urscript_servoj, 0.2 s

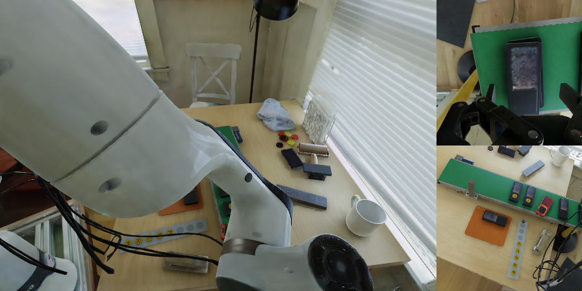R joints -23 27 -14 -121 13 148 -21, 459 -356 84, 3 0 -100, 42 91 1, 88. Camera 303 -359 679, 38 63 -68, 85 -53 -2
servoj([-0.4100, 0.4784, -0.2492, -2.1133, 0.2351, 2.5867, -0.3711])
rq_move(1)

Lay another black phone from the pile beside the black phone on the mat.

servoj([-0.4169, 0.5234, -0.2493, -2.0684, 0.2127, 2.5669, -0.3982])
rq_move(0)
